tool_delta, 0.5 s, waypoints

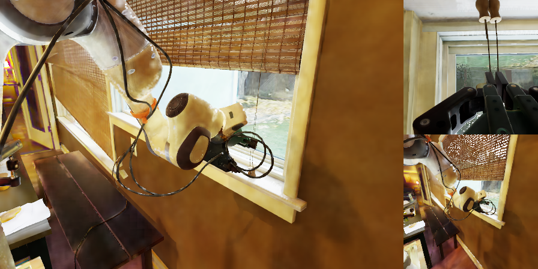R 170 276 736, 67 49 56, -64 -1 77, 5. Camera 636, 1 31 95, 100 -2 0

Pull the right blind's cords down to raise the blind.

R508499487500500500553
